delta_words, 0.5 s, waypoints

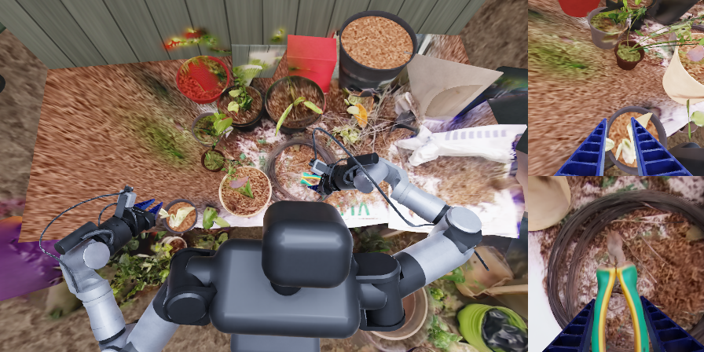R 182 1089 349, -59 78 20, 38 5 92, 54. L -361 946 229, 37 61 70, 92 -12 -37, 30. Camera 1157, 0 95 32, 100 0 0

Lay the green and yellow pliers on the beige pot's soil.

R left 101 up 109 near 21 tipaway 2 ccw 21 tipleft 4 close 41 L right 0 close 1
